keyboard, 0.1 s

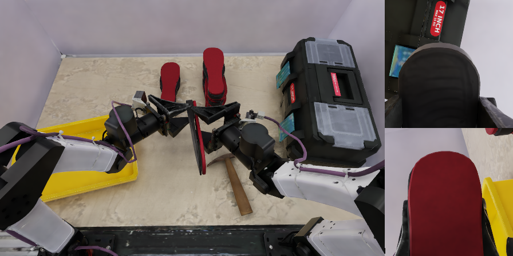R 15 522 314, -57 20 80, 3 97 -22, 89. L -17 531 348, 76 12 64, -3 -98 22, 51. Camera 694, 0 87 49, 100 0 0

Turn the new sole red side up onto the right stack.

L> r1 w1 x40
